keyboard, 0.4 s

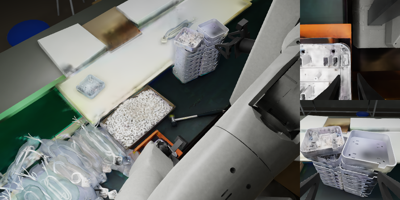R 313 740 828, -66 35 66, 71 0 71, 89. L 73 967 378, 22 95 22, 69 0 -72, 26. Camera 980, 0 82 58, 100 0 0

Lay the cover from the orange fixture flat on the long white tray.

L> d1 x26
